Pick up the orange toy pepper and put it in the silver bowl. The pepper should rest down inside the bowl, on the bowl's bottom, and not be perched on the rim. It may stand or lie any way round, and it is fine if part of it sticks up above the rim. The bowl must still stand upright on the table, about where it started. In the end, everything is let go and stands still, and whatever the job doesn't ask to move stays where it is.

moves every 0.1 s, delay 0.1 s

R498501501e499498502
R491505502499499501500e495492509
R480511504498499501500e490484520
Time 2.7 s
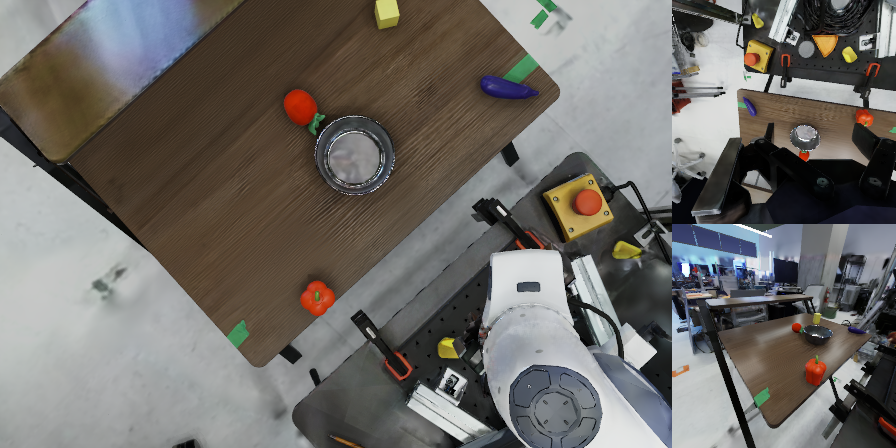C588 R544763243506597524434522428088e624689142

R465519506496498502500e481474534
R451529507494498503500e471464549
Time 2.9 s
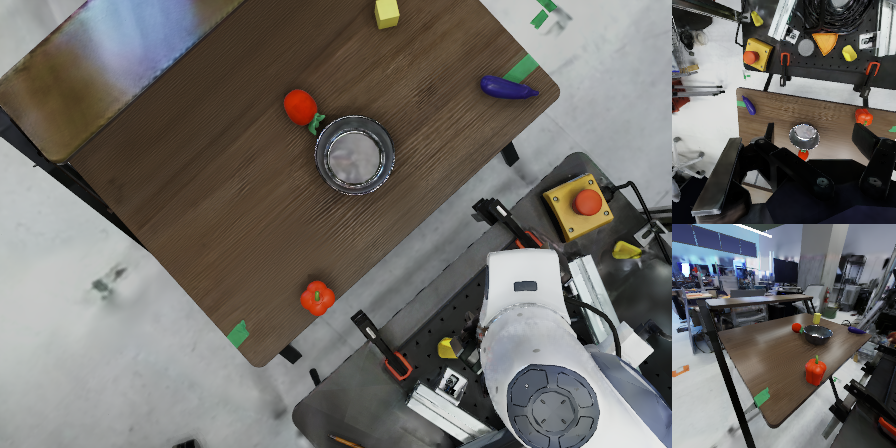C588 R541765243505597524434521428088e623687144

R440538507492498503500e460458562
R431546507491499503500e448456573
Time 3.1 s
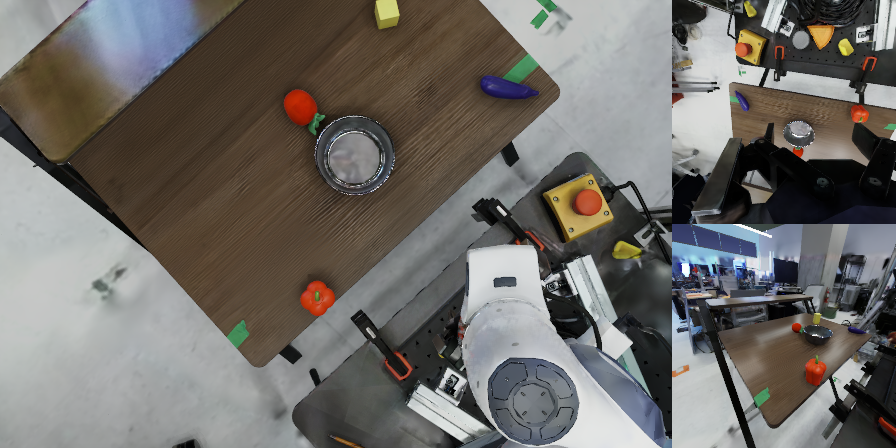C588 R534770244503597522436519426088e619683150

R426554506489499502500e436459581
R423563503488500502500e425465586
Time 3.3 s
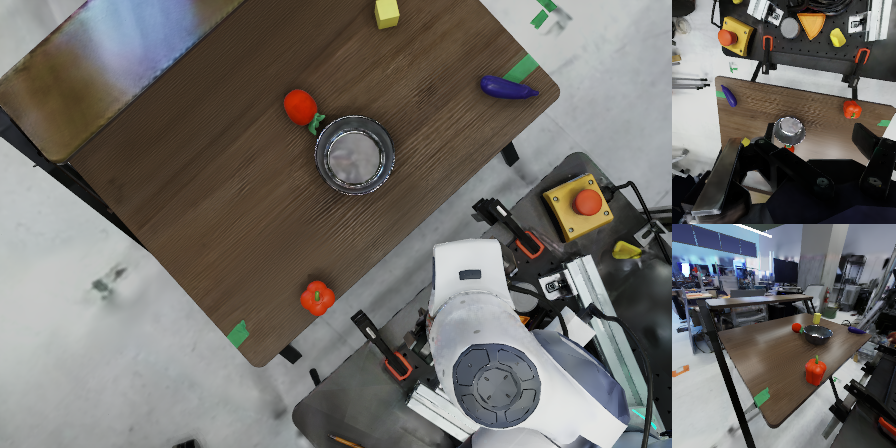C588 R525776244501598519436515424088e613678158

R424572499488501502500e417474587
R427579496488502501500e411484585
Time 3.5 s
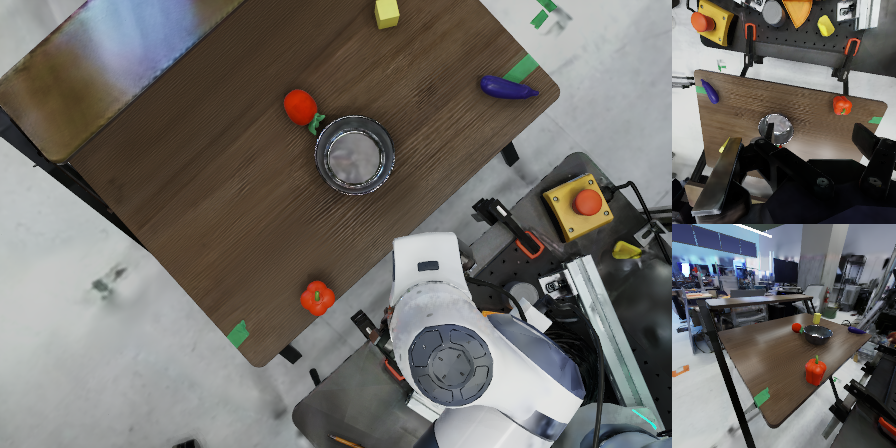C588 R515785243499599515437511423088e604674169

R433583492489503500500e408496579
R440584489490504500500e409506571
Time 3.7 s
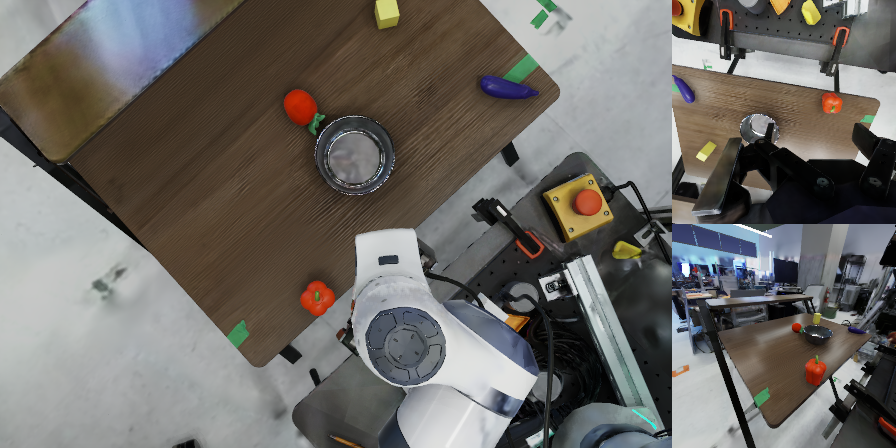C588 R506797241499600510437507423088e593672179

R447582488492504499500e413514562
R456576487493504499500e421520551
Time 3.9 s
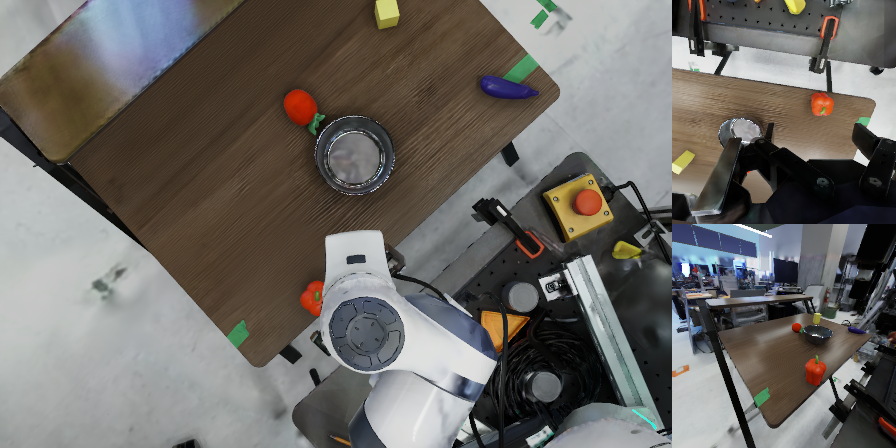C588 R500809238499600506436504423088e581672188

R464567488494504499500e432522541
R472554491496504500500e445521530
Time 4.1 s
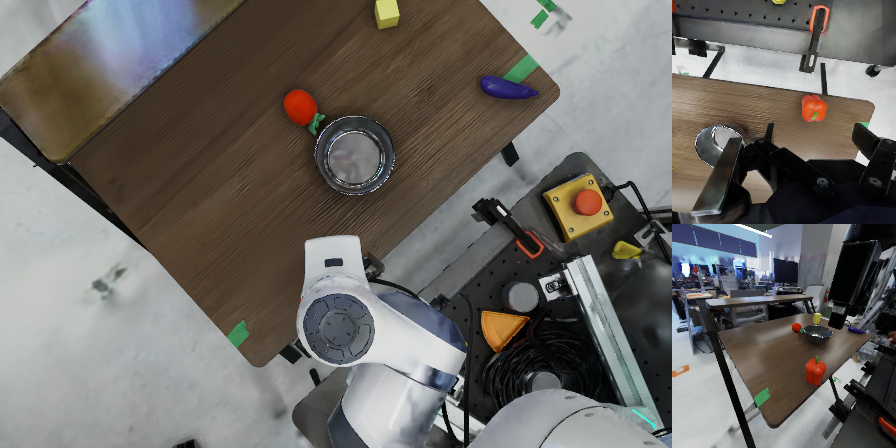C588 R495819235500600502435502424088e572675194

R479537496498503500500e461517520
R485520501499503500500e477511512
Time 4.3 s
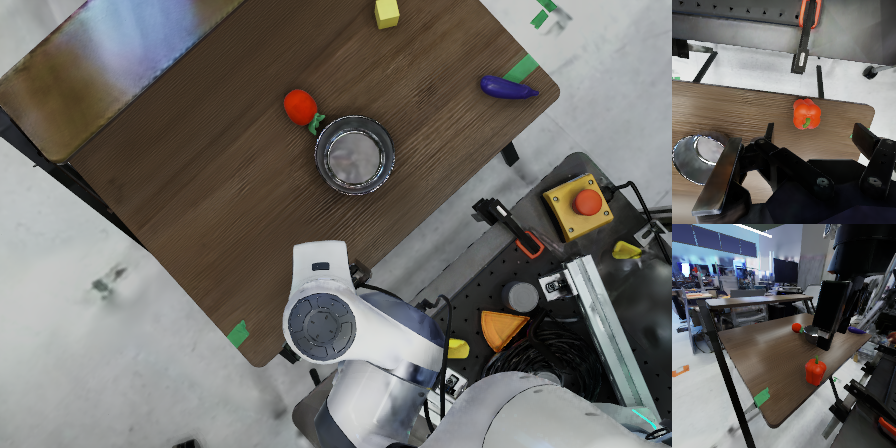C588 R493827233501600501435501424088e565677198

R489508503
R491501505
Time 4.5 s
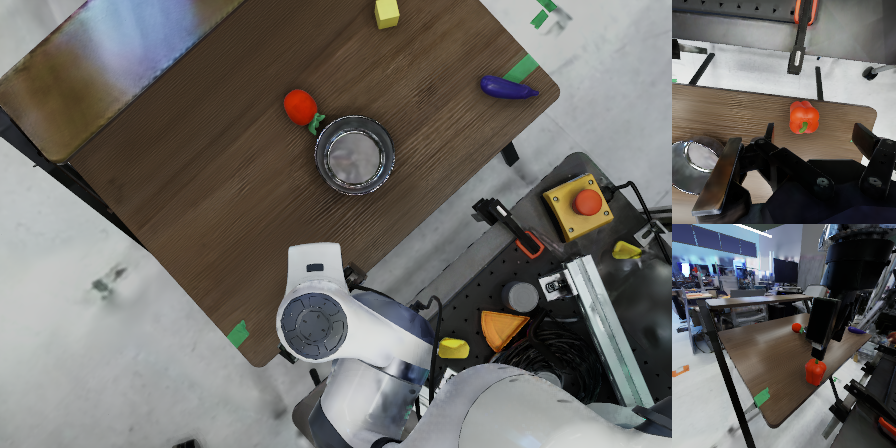C588 R492829233501600500434501424088e562679199

R493499504
R495500503
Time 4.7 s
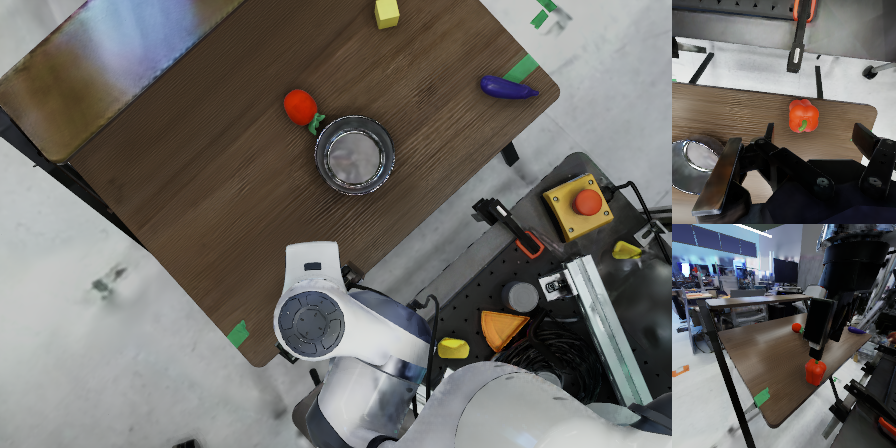C588 R491828233501600500434501425088e562679199

R495500503
R496501502
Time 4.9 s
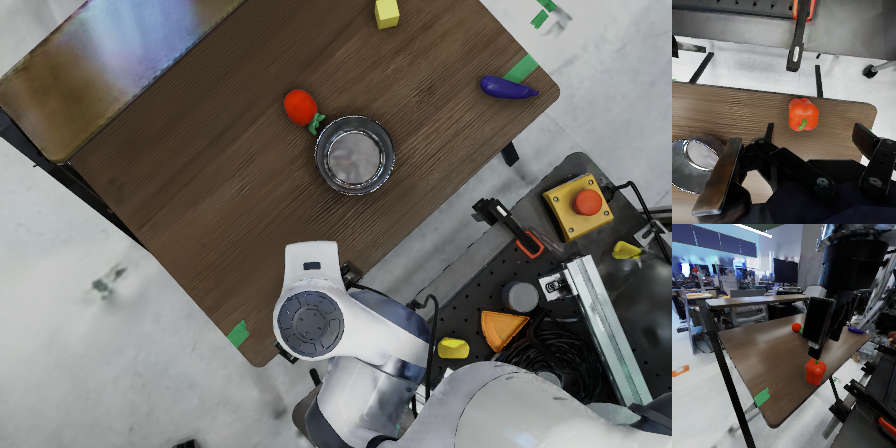C588 R491828234501600500434501425088e562679199

R497501502
R498502500
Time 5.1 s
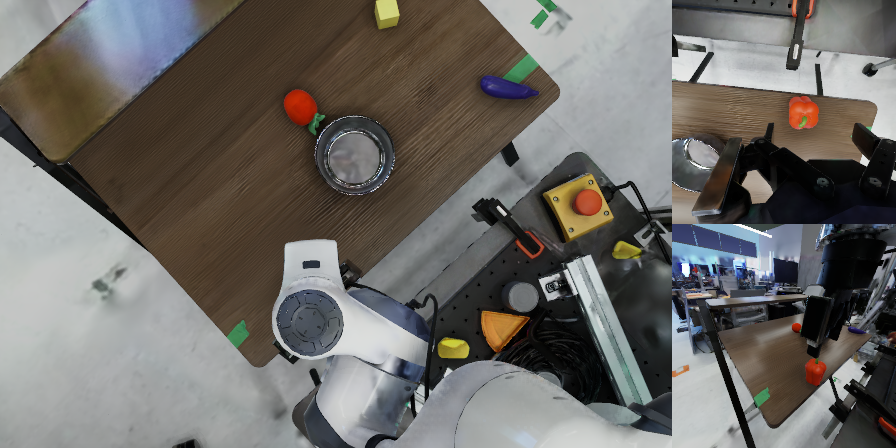C588 R490828234500600501433501425088e562679199

R499502500
hold
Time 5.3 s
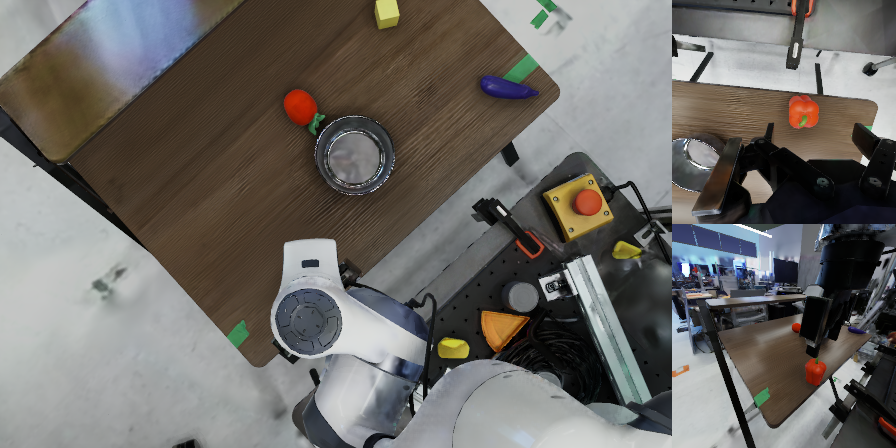C588 R490828234500600500433501426088e561679199

hold
hold
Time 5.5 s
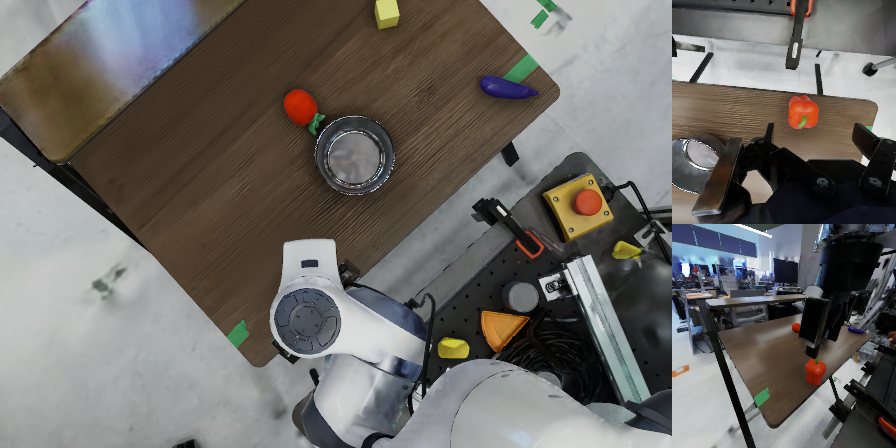C588 R490829234501600500433501426088e561679199

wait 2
R500506501500501501500
R500514502500503501500
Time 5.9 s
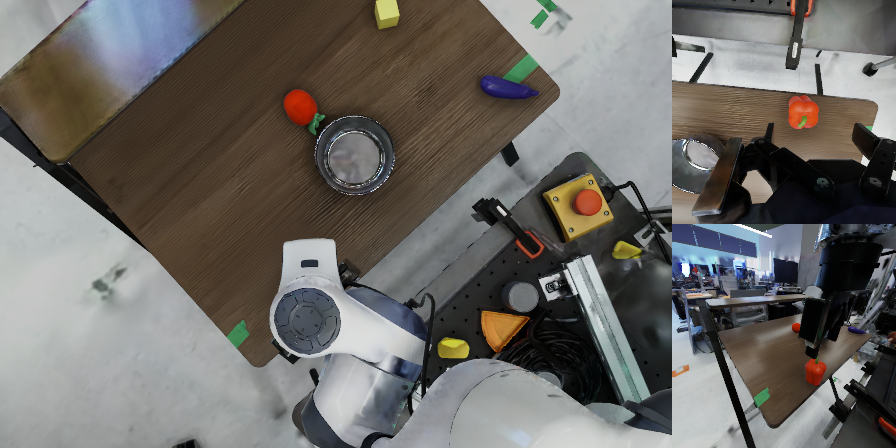C588 R490829234500600500433500426088e561679200

R501525502500504500500
R502531502500504500500
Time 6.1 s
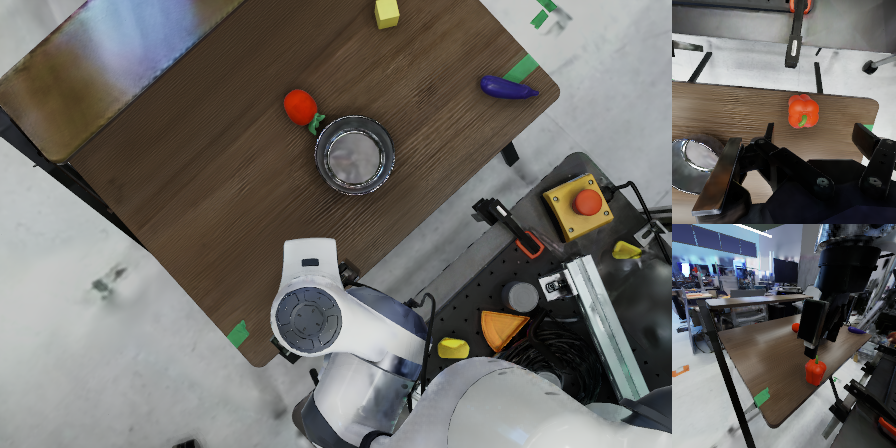C588 R490831235500600500431500427088e559680201

R501530501500503499500
R500527501
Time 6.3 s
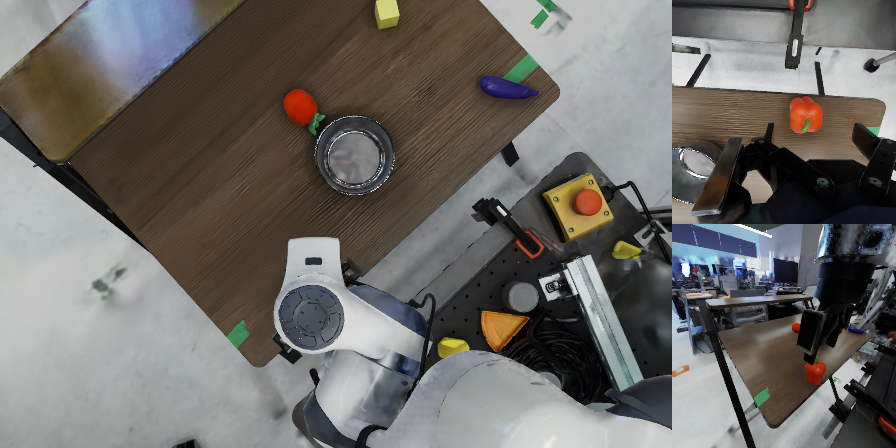C588 R490836235500600500430500429088e557682202

R499522502
R498518502
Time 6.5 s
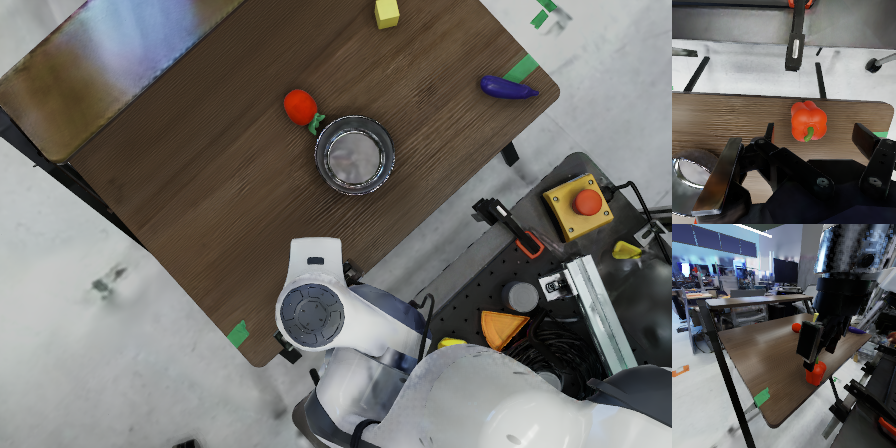C588 R490839235500600500429500429088e554684204

R498513502
R499510502
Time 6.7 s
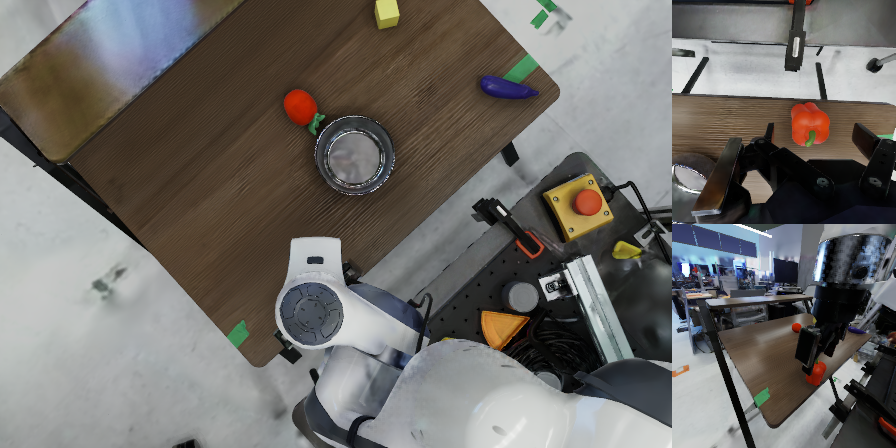C588 R490842235500600500429500429088e552685205

R499509502
R499509501
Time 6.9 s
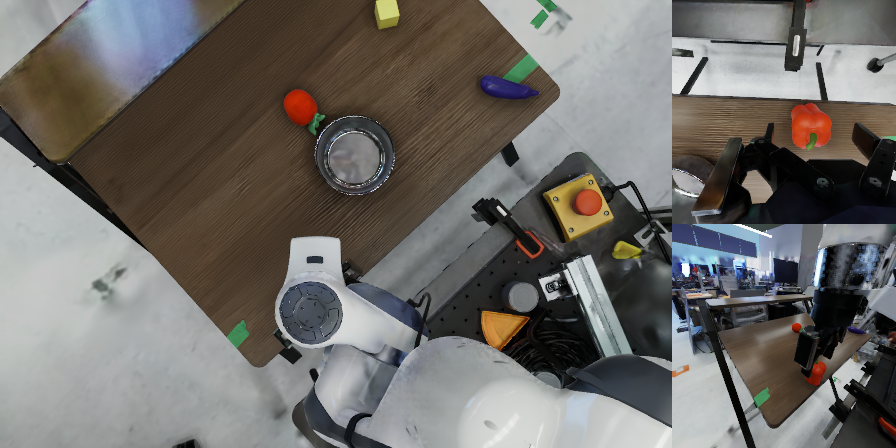C588 R490843235500600500429500430088e551686205

R499507501
R499508501
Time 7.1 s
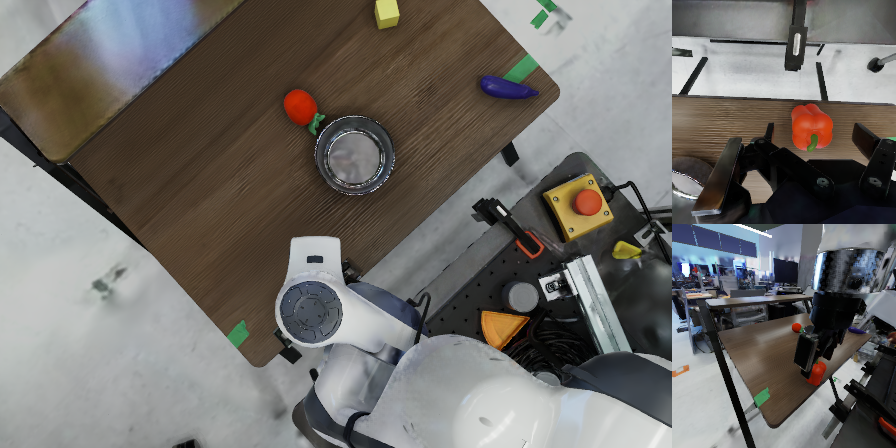C588 R490844235500600500429500430088e550687206

R500508501
R500506501
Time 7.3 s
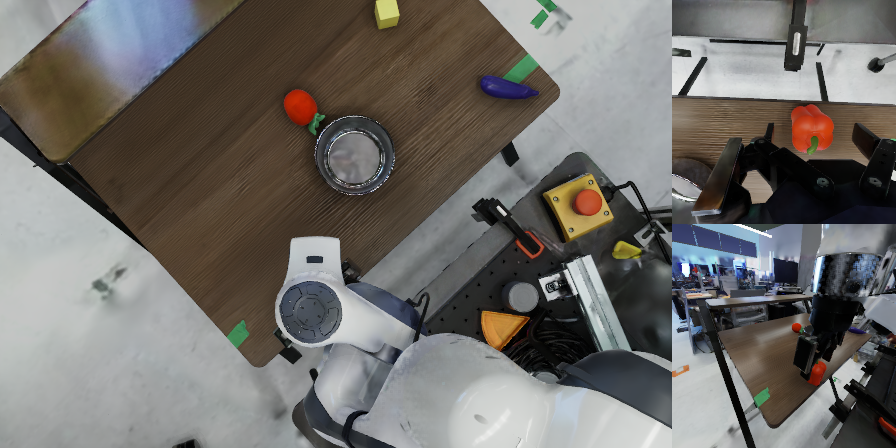C588 R490845235500600500429500430088e550687206

R500504501
R500502501
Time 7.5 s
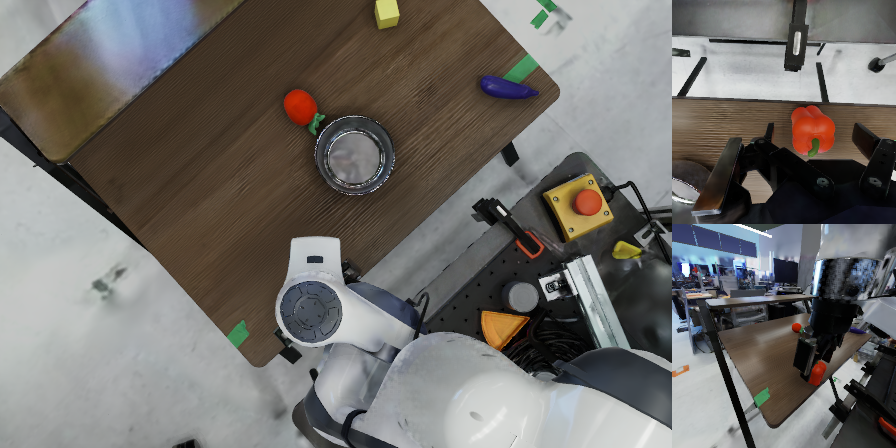C588 R490846235500600499429500430088e549688206

hold
R500500501501499500460
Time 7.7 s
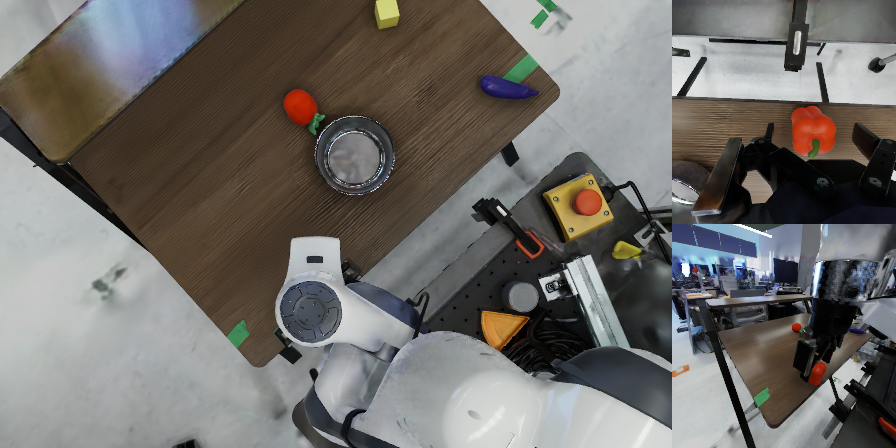C588 R490846235500600500429500429088e549688206

R500500501500499500460
R500500501500500500460
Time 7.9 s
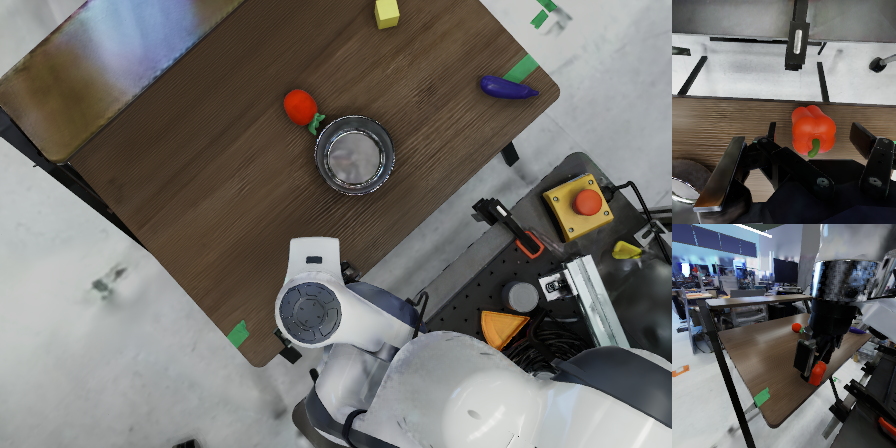C588 R490846235500600500430500429074e549688206

R500500500500500500460
R500500500500500500460
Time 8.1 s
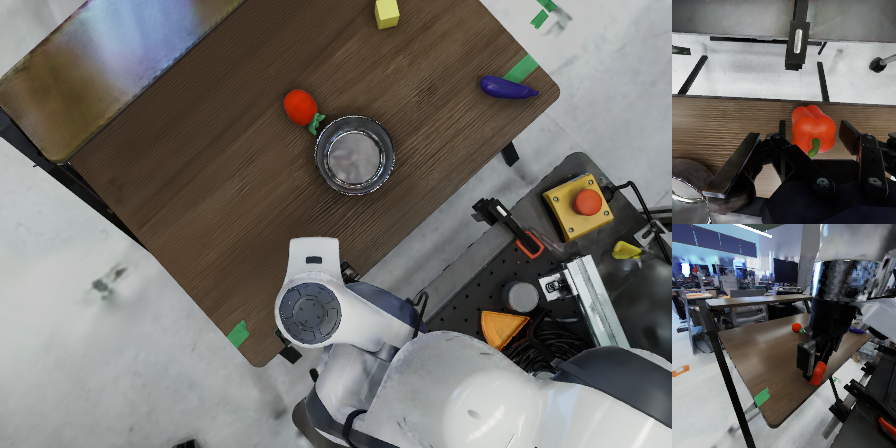C588 R490846235500600500430500429055e549688206

R501500500500500500460
R501500500500500500460
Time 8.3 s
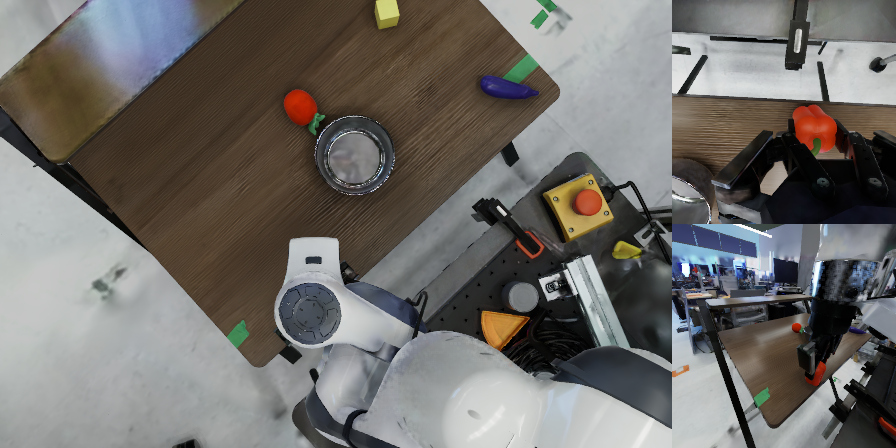C588 R490846235500600500430501429043e549688206

R501501500500500500460
R501501500500500500460
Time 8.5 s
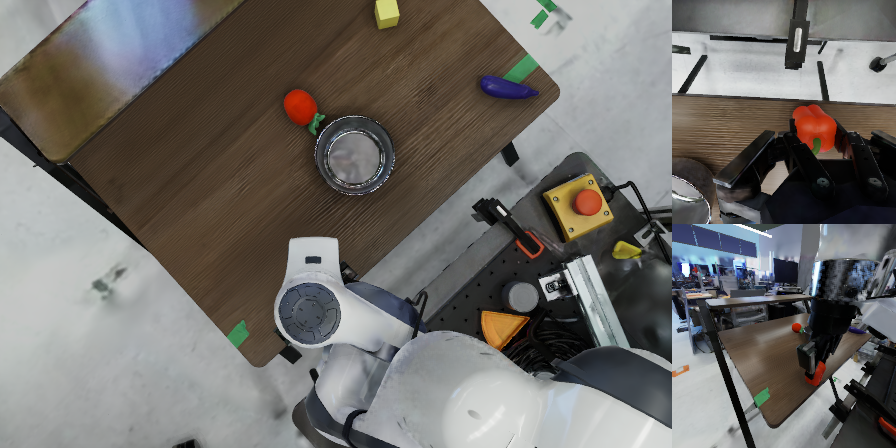C588 R490846235500600500430501429043e549688206

R501501500500500500460
hold
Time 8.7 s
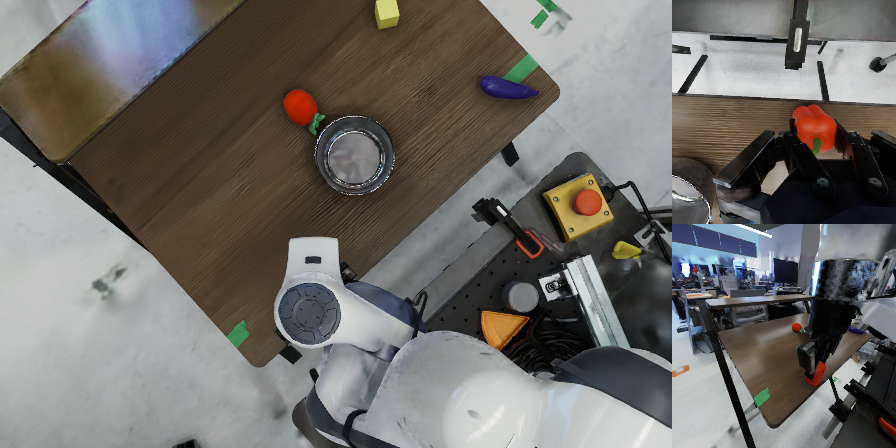C588 R490846235500600501430500429043e549688207

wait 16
R502489500
R502477500
R503458505
R504439509
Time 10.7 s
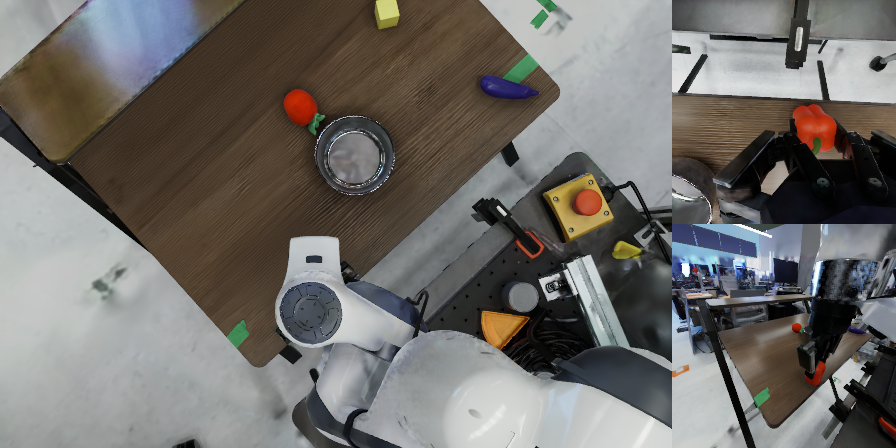C588 R490845236500600501429501429043e550687206

R508429524
R511426536
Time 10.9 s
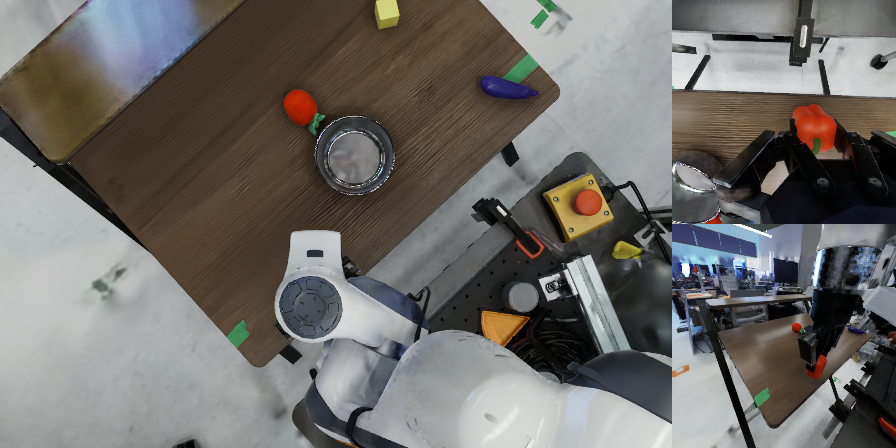C588 R490838239500600501429501430043e555684205

R514439542
R514454543
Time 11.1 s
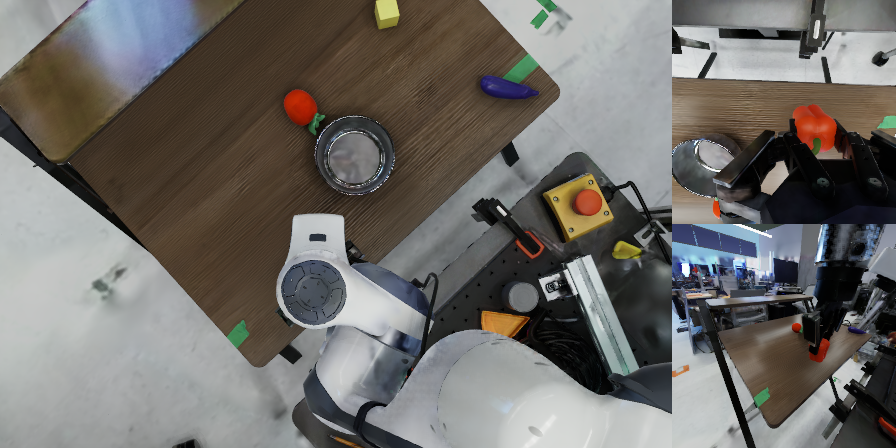C588 R493829247500600502429502430043e560681204

R511467541498498500490
R505478525497498500490
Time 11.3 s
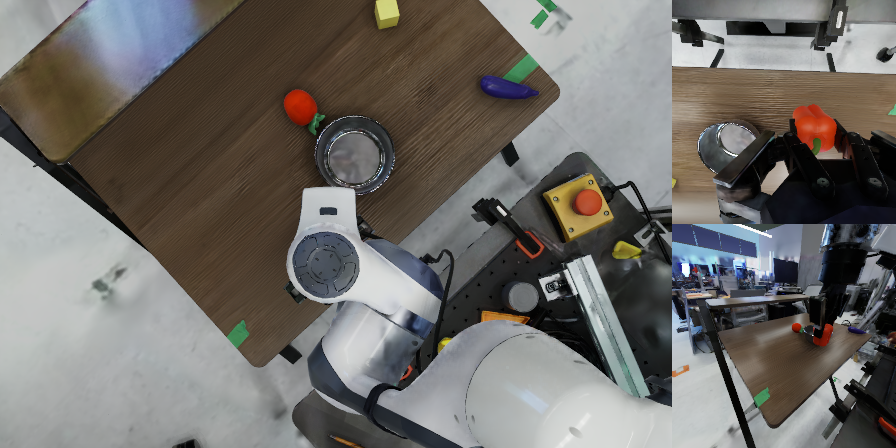C588 R496825254500600503428502430043e563680204

R502483525497498500490
R501485528497498500490
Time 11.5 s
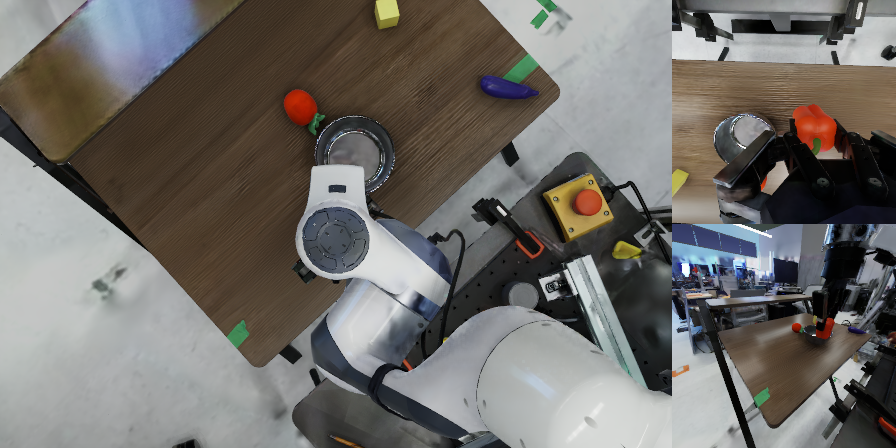C588 R498824259501600503428502430043e564679205

R502487536497498500490
R500489528497498501490
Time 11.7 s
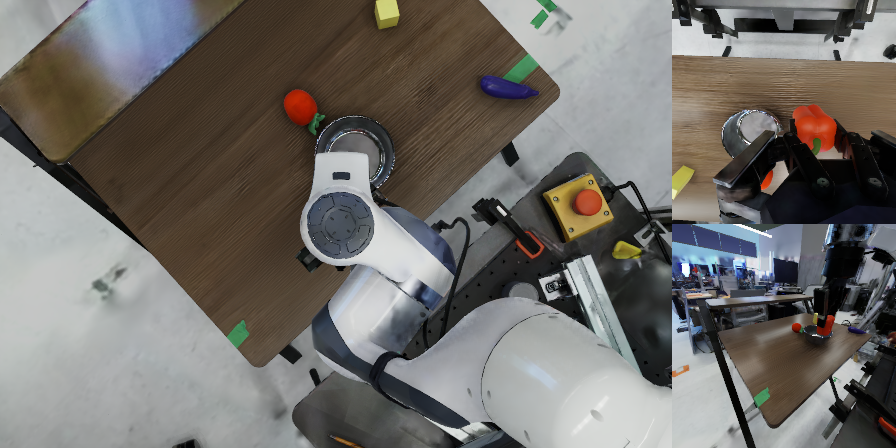C588 R499823264501600503428503430043e565680206

R500492530497498501490
R499495532497498501490
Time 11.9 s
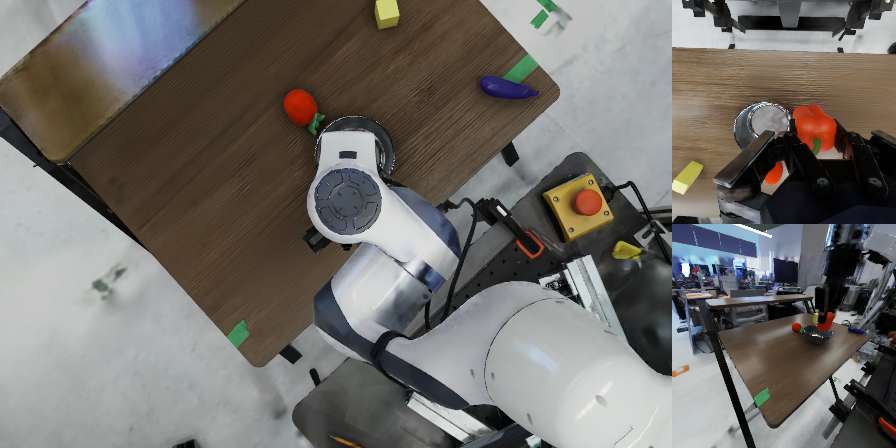C588 R501823269500600503428503430043e564681208

R499496535497498500490
R497495529497498500490
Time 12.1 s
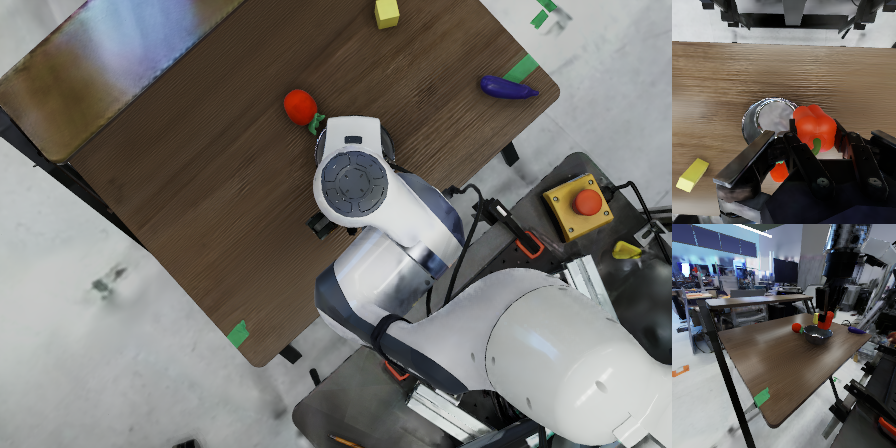C588 R502824275501600503428503430043e564682210

R496497525496498501490
R494497520496498501490
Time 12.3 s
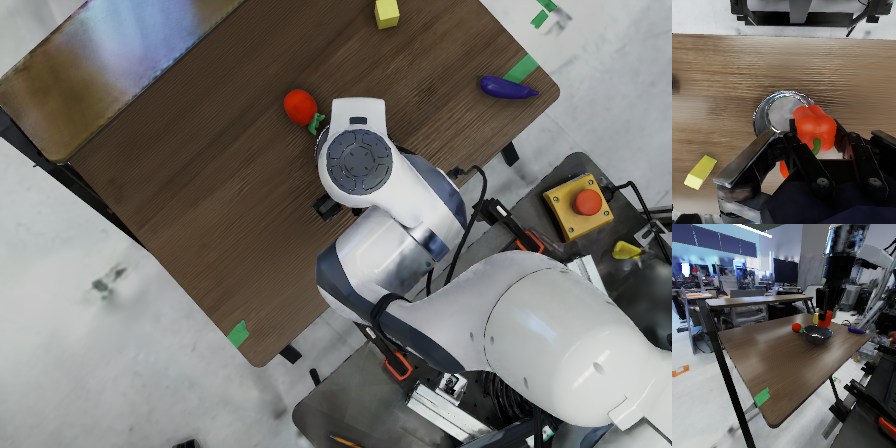C588 R504825279501600503428503430043e563683213

R493497518497498501490
R493496516497498501490
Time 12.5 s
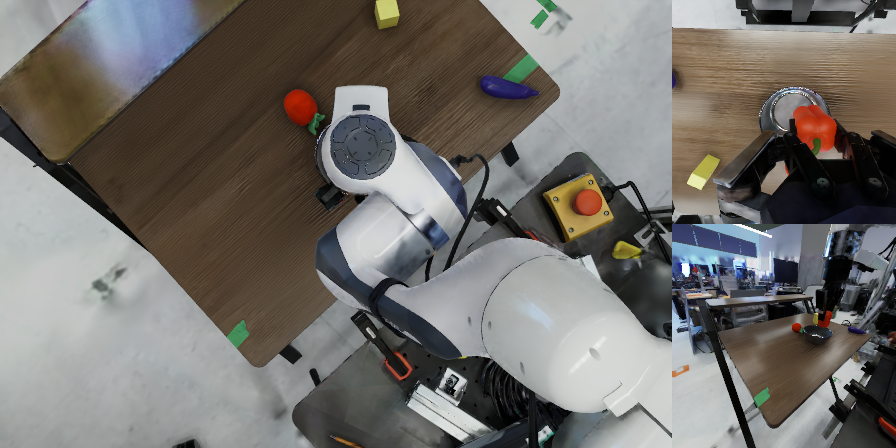C588 R504826283501600503428503430043e562684215

R492494512497498501490
R491494508497498501490
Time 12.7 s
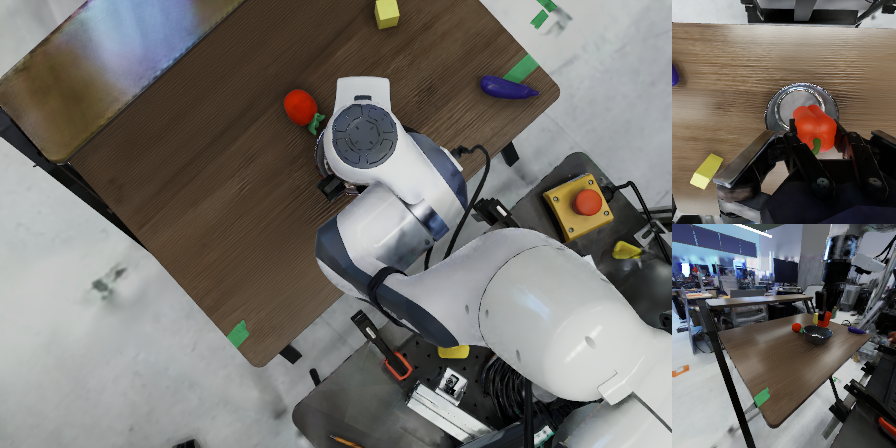C588 R505827285501600503428503430042e561685216

R491494506497498501490
R491495504497498501490
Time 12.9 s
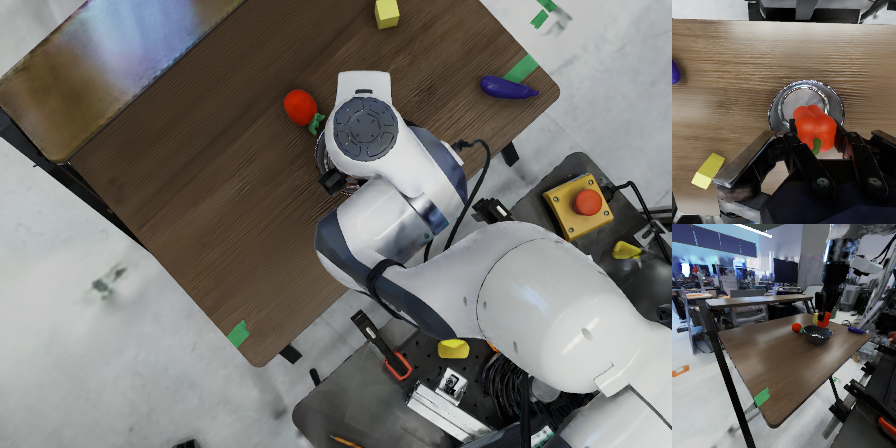C588 R505828286501600503428503430042e561686217

R491496504497498501490
R491496505497498502490
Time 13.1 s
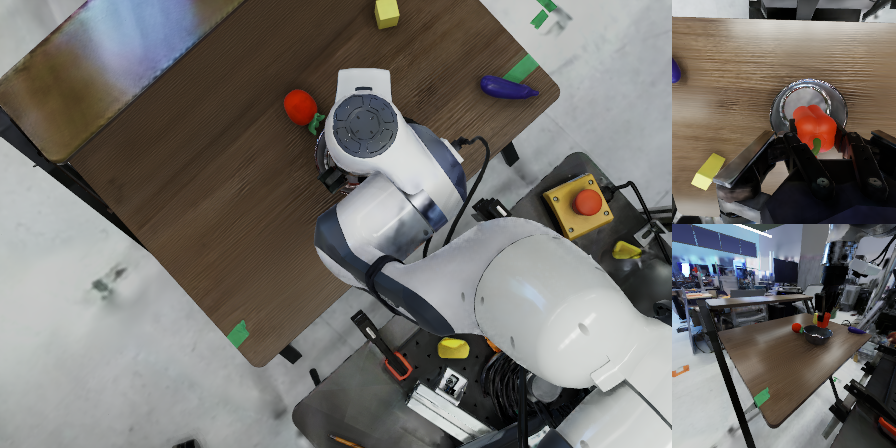C588 R505829287502600502429503430042e560687218

R490494504497498502490
R490492503498498502490
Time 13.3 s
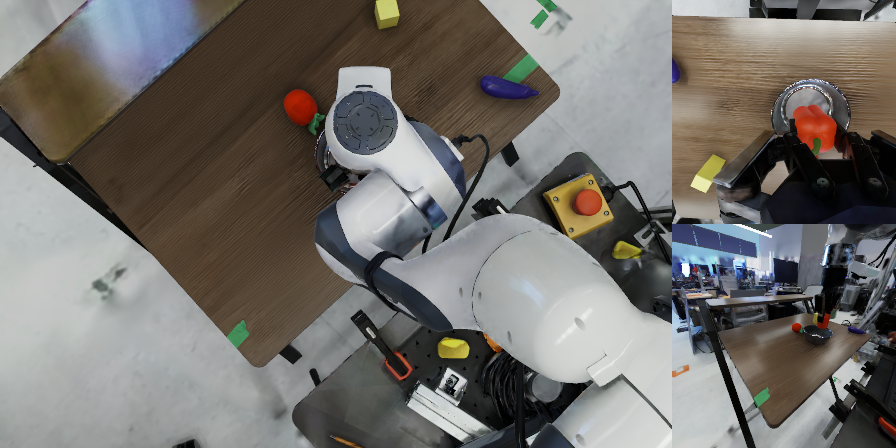C588 R506830288502600502429503430042e560687219

R489490501498498502490
R488489500498498502490
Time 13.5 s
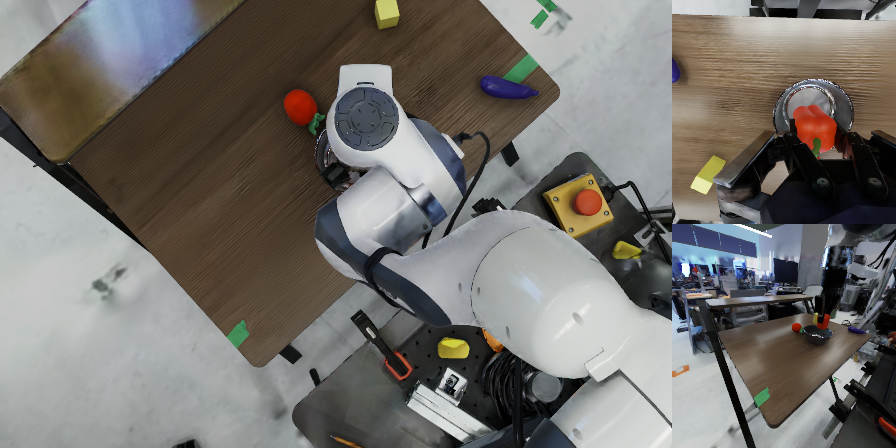C588 R506831288502600502429503430042e560688219

R488488500498498502490
R488488500498498502490
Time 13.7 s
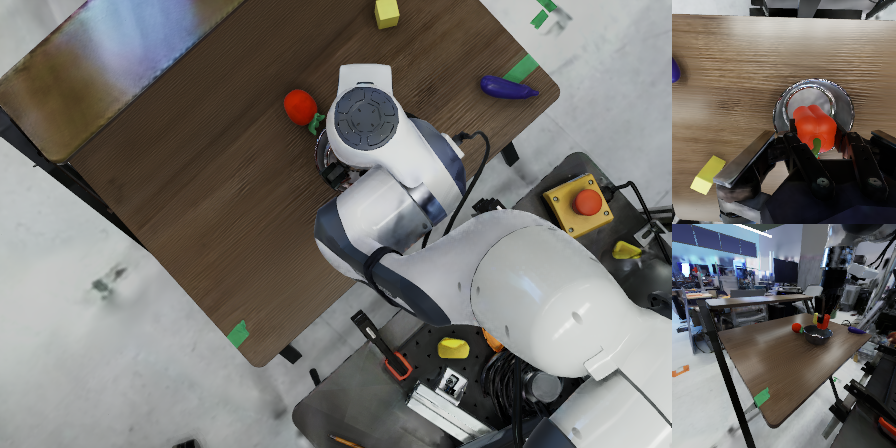C588 R505831288502600502429502430042e560688219

R490489498
R493492497
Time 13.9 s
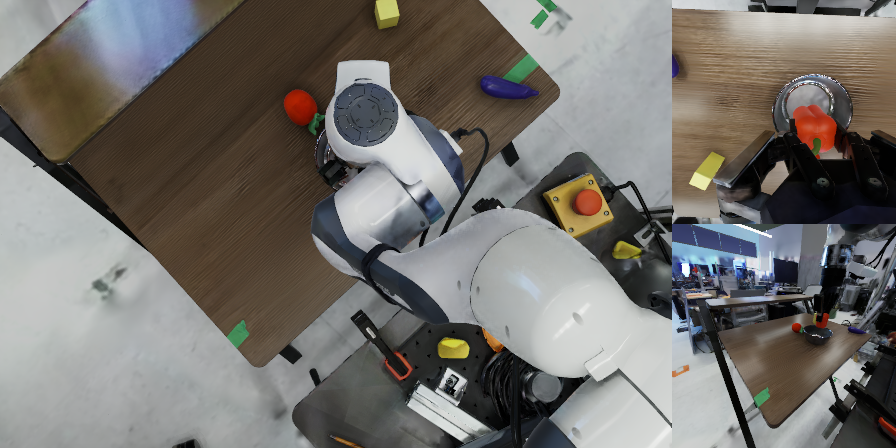C588 R504829289501600501429501429042e559688219

R496494495
R499496496
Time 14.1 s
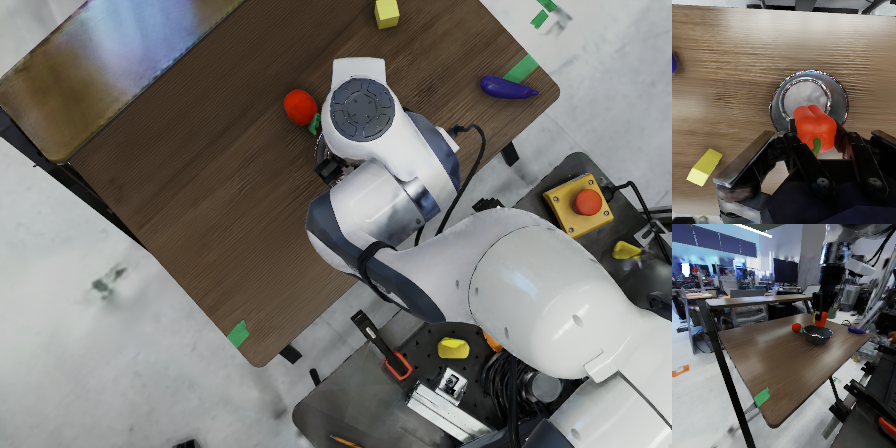C588 R503829289500600500430500429042e559688219

R501497497
R502498498
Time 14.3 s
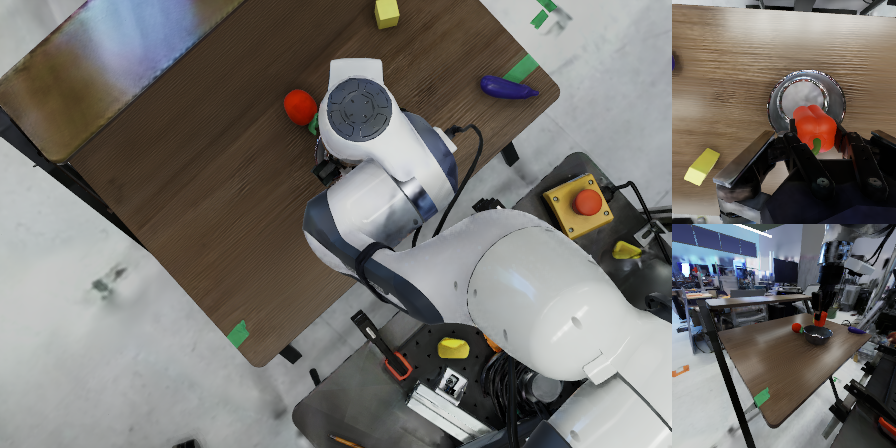C588 R503828288500600500430500429042e559688219

R502498498
R502499498
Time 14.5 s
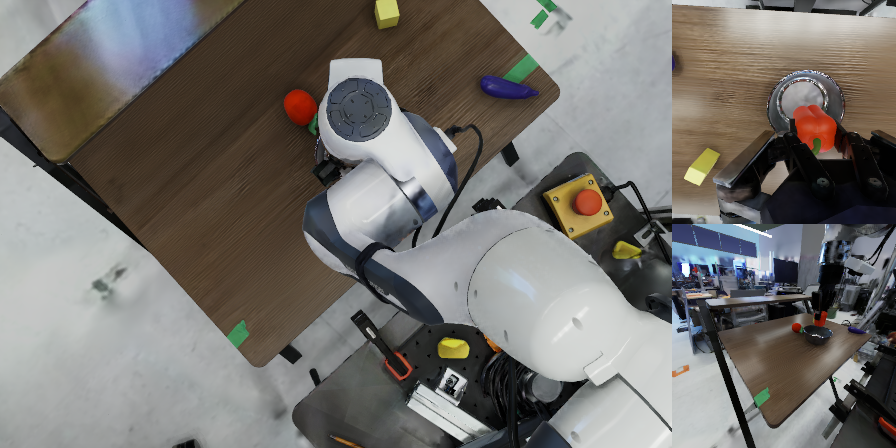C588 R502828288500600500430500429042e559688219

R502499498
R502500498
